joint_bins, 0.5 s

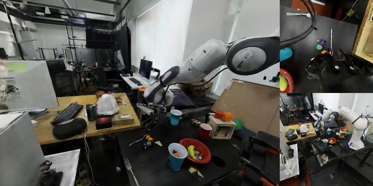R joints 15 67 -9 -77 45 141 70, 698 145 83, 3 35 -94, 99 -10 0, 40. Camera 247 601 602, 70 -61 -36, -65 -76 4

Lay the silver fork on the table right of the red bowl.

129 156 131 155 127 131 134 116
